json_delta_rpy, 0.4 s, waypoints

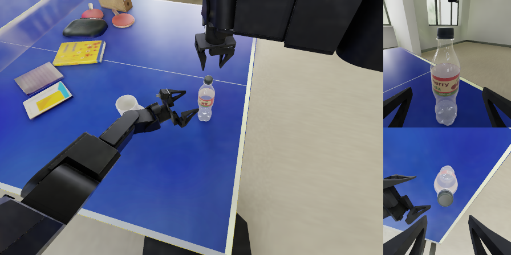R 665 -36 297, -1 1 -100, 21 -98 -2, 55. L 623 37 167, 50 -87 0, -87 -50 0, 95. Base. Camera 219 23 668, 50 1 -86, 1 -100 -1

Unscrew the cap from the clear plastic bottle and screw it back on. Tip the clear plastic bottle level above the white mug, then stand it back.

{"right": {"rotation": {"roll": 0.0, "pitch": 0.1, "yaw": 0.0}, "grip": 0.56}, "left": {"position": {"x": -1.0, "y": 1.6, "z": 1.5}, "rotation": {"roll": 0.0, "pitch": -0.1, "yaw": 0.0}, "grip": 0.96}}
